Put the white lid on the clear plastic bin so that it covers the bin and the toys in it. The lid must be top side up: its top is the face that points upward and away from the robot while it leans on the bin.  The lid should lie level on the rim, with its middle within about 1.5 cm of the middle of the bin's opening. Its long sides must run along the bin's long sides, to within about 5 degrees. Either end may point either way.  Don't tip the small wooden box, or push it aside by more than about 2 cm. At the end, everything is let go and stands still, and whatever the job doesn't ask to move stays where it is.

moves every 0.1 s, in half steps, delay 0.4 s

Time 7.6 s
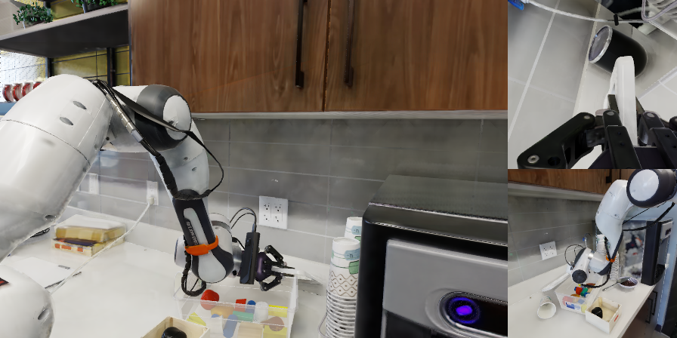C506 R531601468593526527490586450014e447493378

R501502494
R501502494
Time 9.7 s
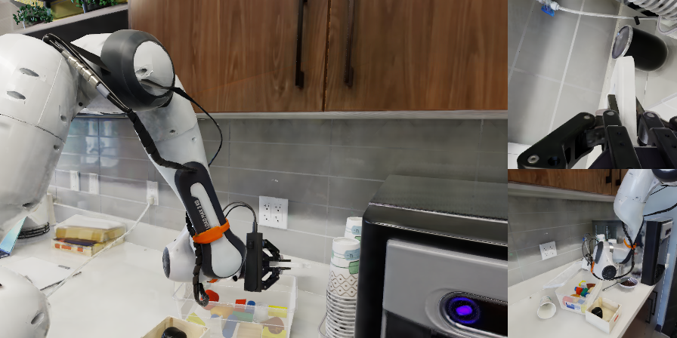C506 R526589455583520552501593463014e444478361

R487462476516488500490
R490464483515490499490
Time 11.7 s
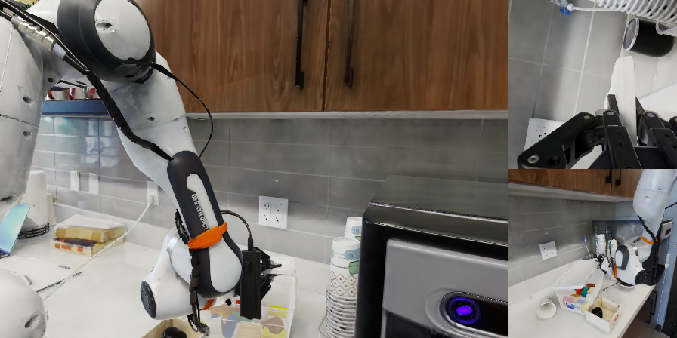C506 R518584439573511567505598479014e442470350

R500506500
R500506500
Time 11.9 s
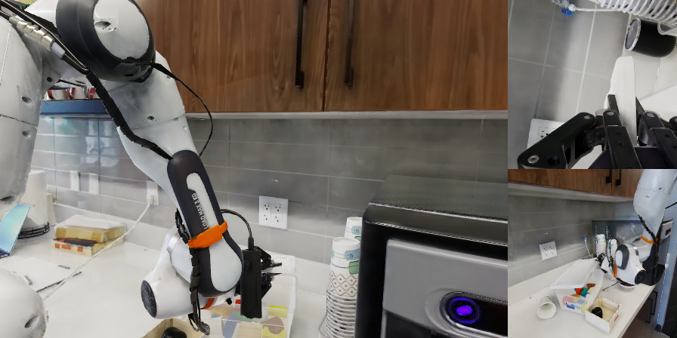C506 R518584439573511567505598479014e442470350

R500504500
R500504502
R501504502
R501504502
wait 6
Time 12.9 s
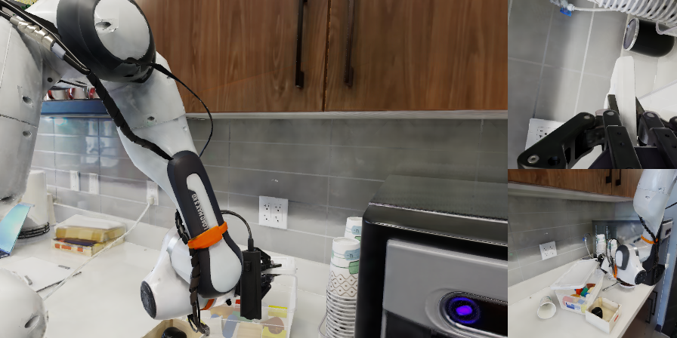C506 R518584439573511567505598479014e442470350

R500510502
R498520500499502498490
R497528497
R497526497
R496524499
R498520501
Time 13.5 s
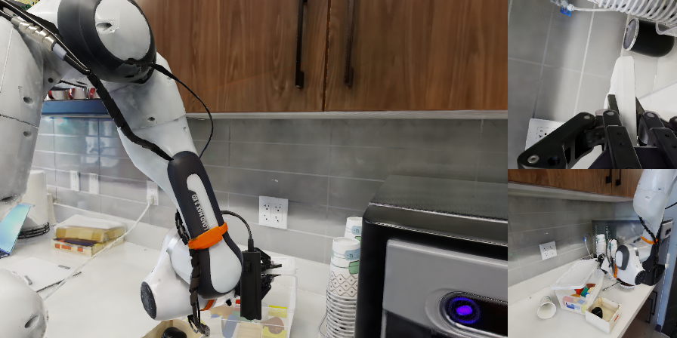C506 R518585439573511567505598479014e442471350

R498518501
R497520503
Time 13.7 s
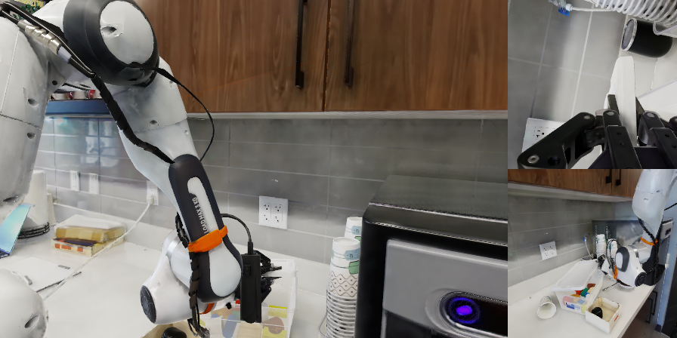C506 R518587438573511567506598479014e443472352

R497514503e493510521
R499512504e491508521
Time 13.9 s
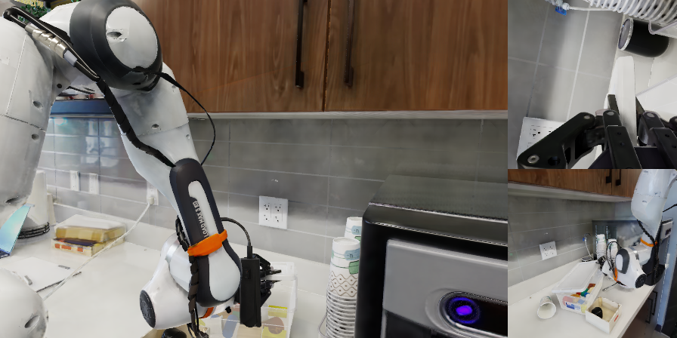C506 R518589438573511567506597478014e443473353

R499508504
R500504502
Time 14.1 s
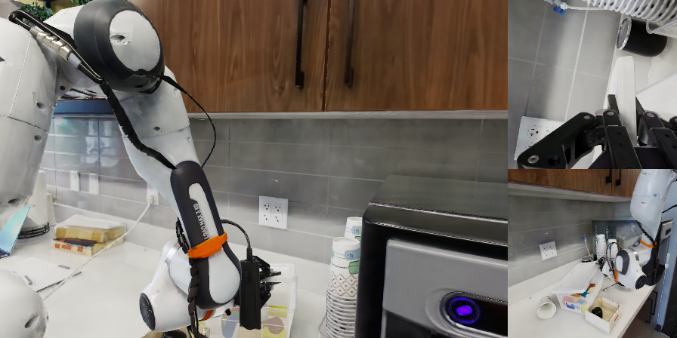C506 R518590438573511567506597478014e443473354

hold
hold
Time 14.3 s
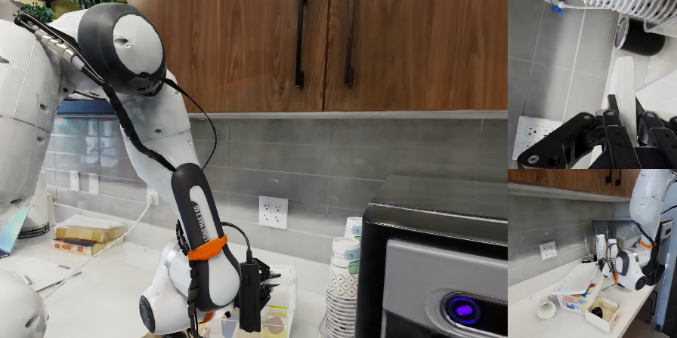C506 R518591438573511567506597478014e444474355

hold
hold
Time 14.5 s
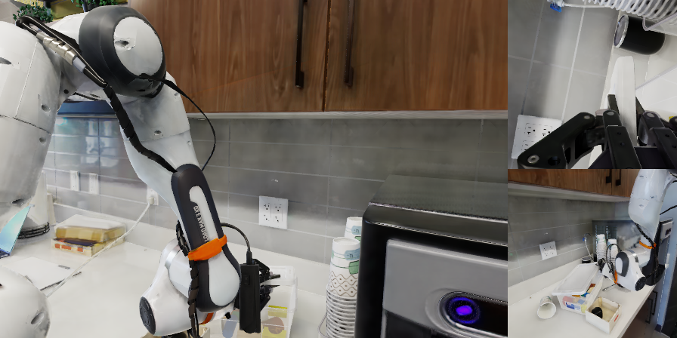C506 R517592438573511568506597478014e443474356

hold
hold
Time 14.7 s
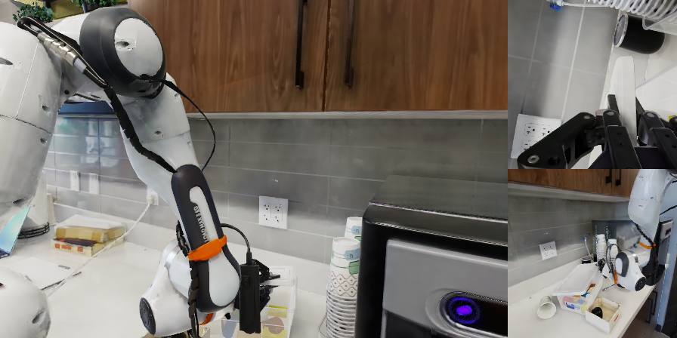C506 R517592438573511568506597478014e443474357

hold
hold
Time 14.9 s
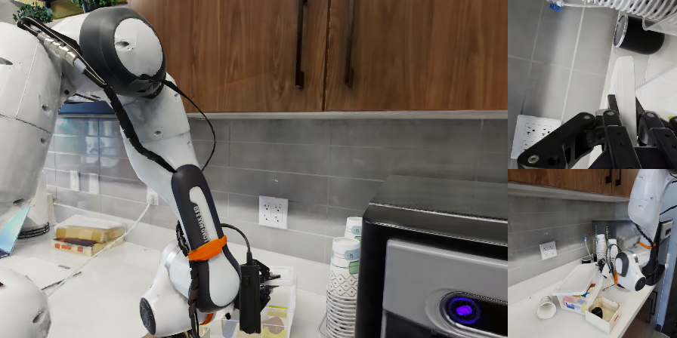C506 R517592438573511567506597478014e443474357

hold
hold
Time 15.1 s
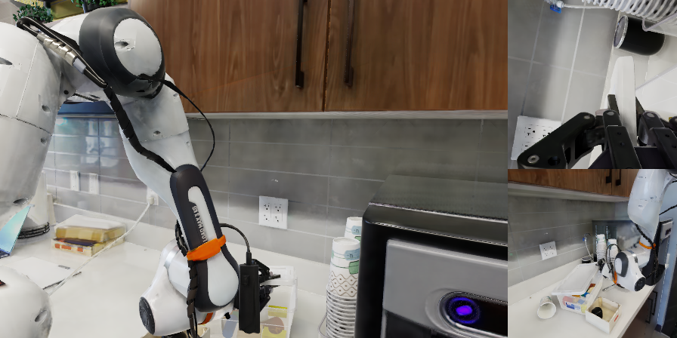C506 R517592438574511567506598479014e443474357

R508502494
R513504487500502502490
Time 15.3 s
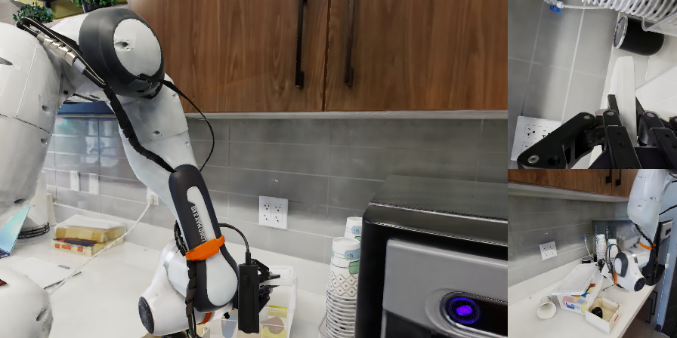C506 R517592438574511567505598479014e442474357

R516510483501502504490
R518514484501500506490
R513514489501498506490
R506516491501498506490
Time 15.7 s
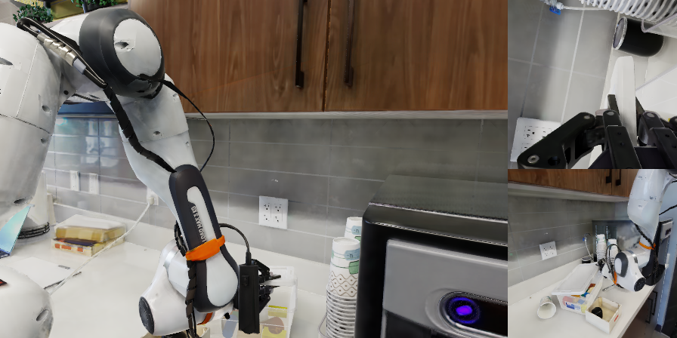C506 R518592438574511566505597478014e443474357

R504518491500498508490
R504514491501498506490
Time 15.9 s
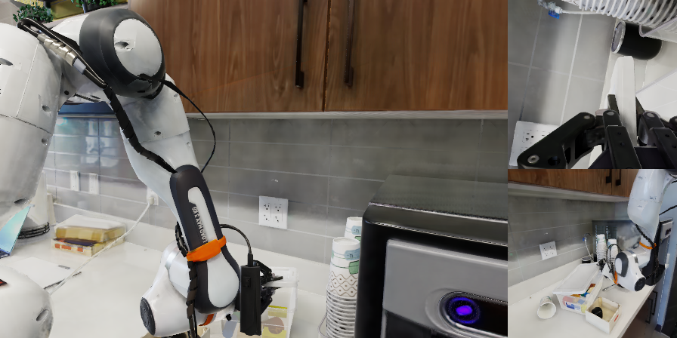C506 R519592437575511565505598479014e443475357

R503514488501498506490e495502505
R501514488499500506490e493500504
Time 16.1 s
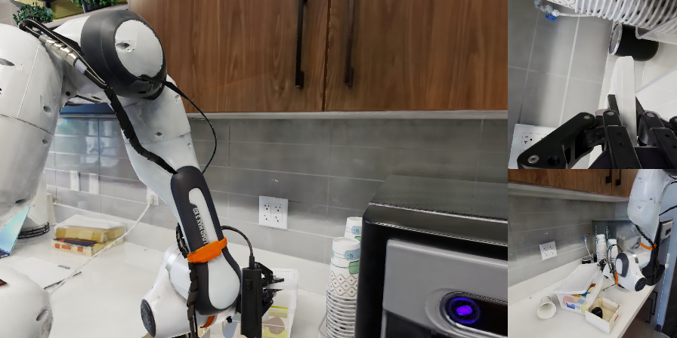C506 R520593436575511565503598479014e443475358

R497512487
R491510488
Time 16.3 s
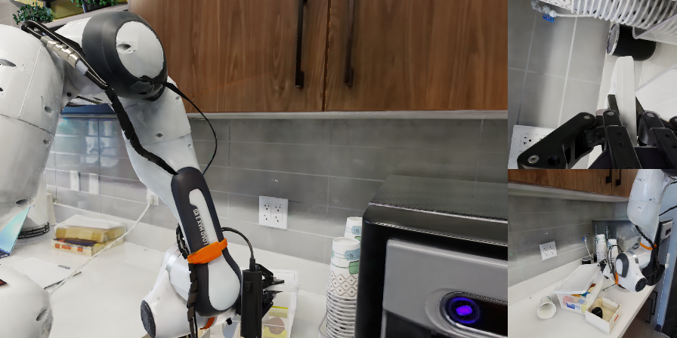C506 R520594435575512565502598480014e443475358

R493508488
R493508488
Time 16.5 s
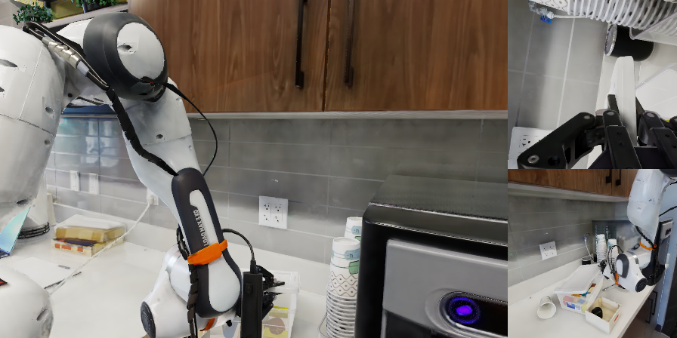C506 R520595435575512565501598480014e443475359

R493508488
R493506488
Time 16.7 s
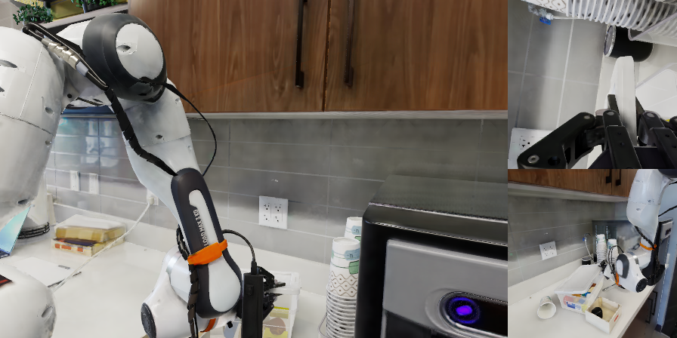C506 R520595435575512565501598480014e443476359

R492506490
R492506490
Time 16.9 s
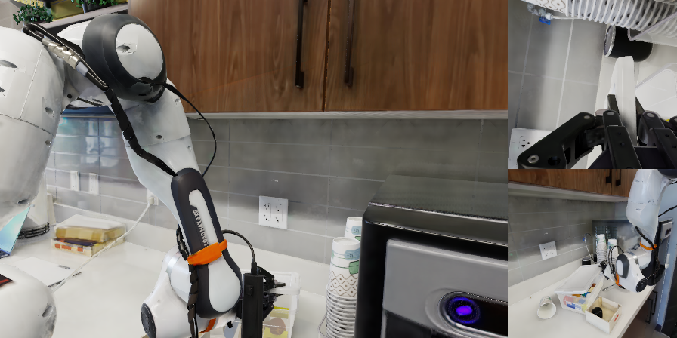C506 R520595434575512565501598480014e443476359

R492506490
R492504492
R493502494
R495500497
R496496499
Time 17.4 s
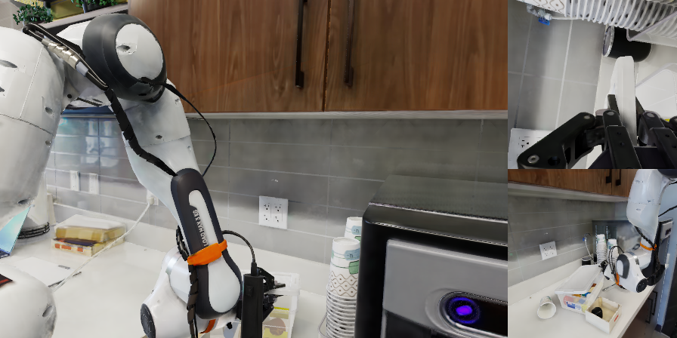C506 R520596434575513565500598480014e443476359

R496496501
R498496501
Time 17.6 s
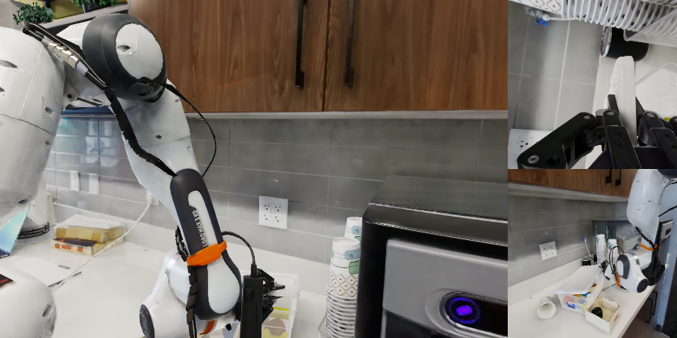C506 R520596433575514564499598480014e442476359

R497496503
R499496504
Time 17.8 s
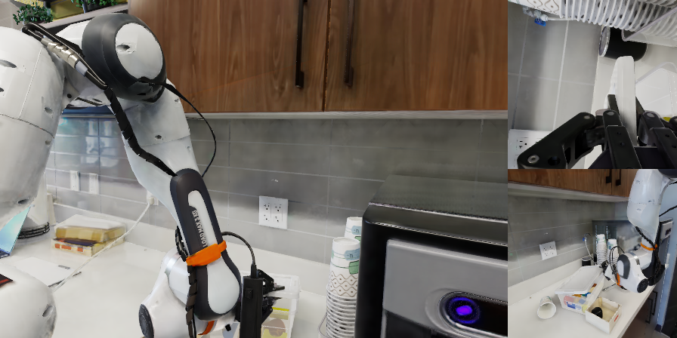C506 R520597433575514564499598480014e442476359

R499496504
R499496504
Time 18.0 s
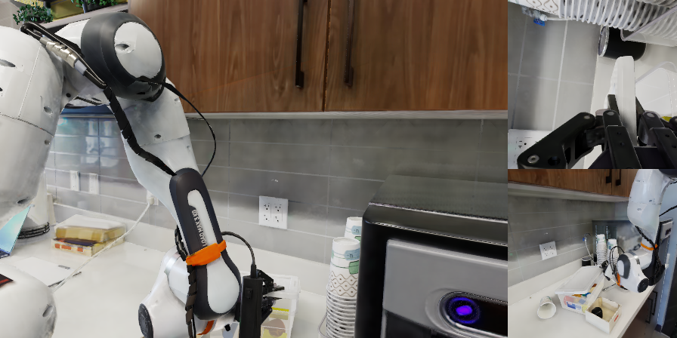C506 R519597433575515564498598480014e442475359

R499496504
R500498502
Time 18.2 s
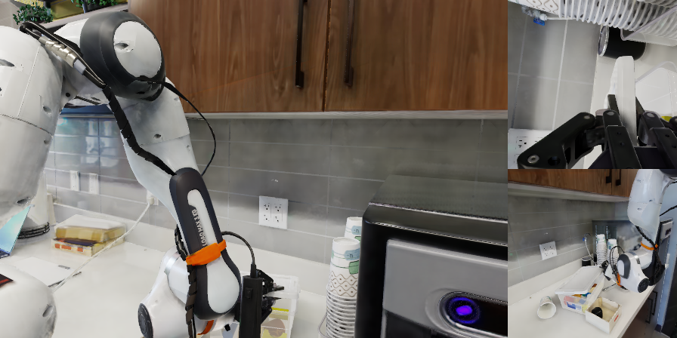C506 R519597433575515565498598479014e442475359

hold
hold
hold
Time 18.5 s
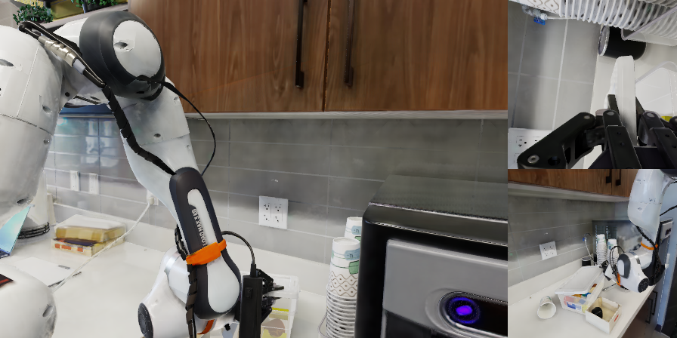C506 R519596433575515565499598479014e442475358

R500494500500500500514
R500486498500500500511
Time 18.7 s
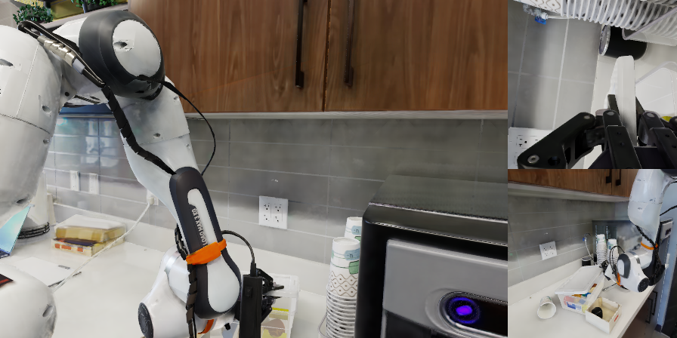C506 R519596433575515565499598479014e442475358

R500486490500500500522
R500486482502502500514
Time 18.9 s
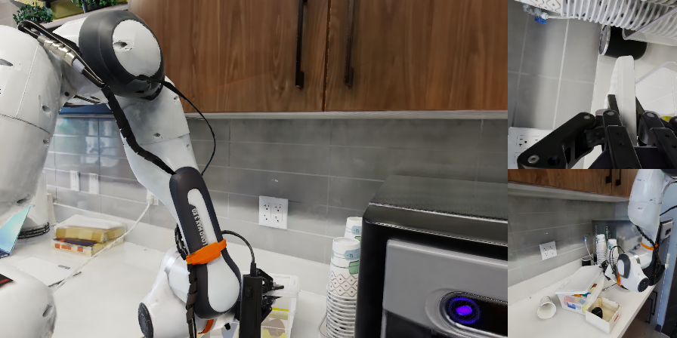C506 R519596433575515565499598479014e442475358

R502500466501502502510
R503512453501502502505
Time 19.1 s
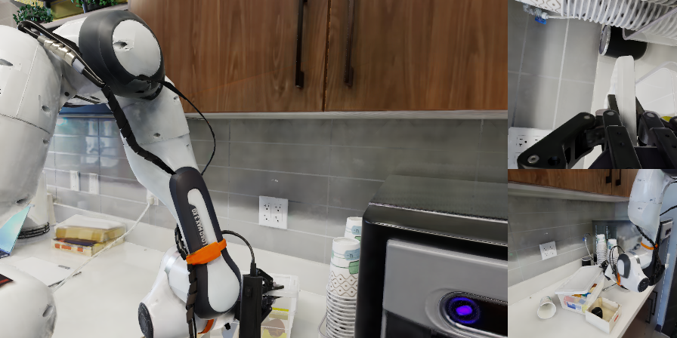C506 R519596433575514565499598479018e442475358

R505518442498504501500
R507520436498508501500
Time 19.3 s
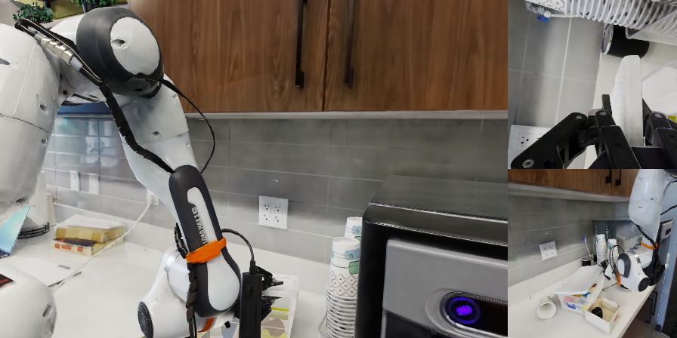C506 R519595433574514565500598479028e442474357

R503502435489512502508e486482474
R501486436483518502508e477470449
